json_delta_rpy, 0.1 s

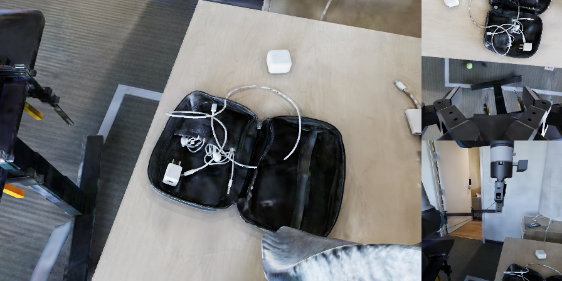R 408 -12 316, -2 -1 -100, -22 -97 2, 85. Camera 483 -372 554, 2 45 -89, 100 -6 0

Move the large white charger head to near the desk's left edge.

{"arm": {"position": {"x": 17.5, "y": 1.0, "z": -8.5}, "rotation": {"roll": 0.3, "pitch": -0.3, "yaw": 6.2}}}
